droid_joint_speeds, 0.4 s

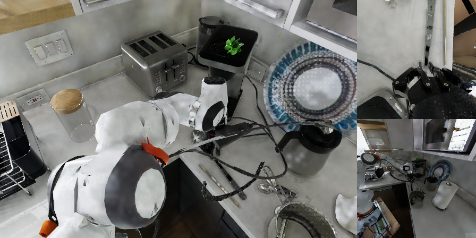R joints 47 35 -52 -104 21 120 -65, 616 -13 18, -11 -15 -98, -79 62 -1, 30. Camera 92 -54 802, 62 23 -75, 35 -94 0

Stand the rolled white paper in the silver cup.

[0.09, -0.13, -0.08, 0.03, -0.12, -0.12, 0.02, 0.54]
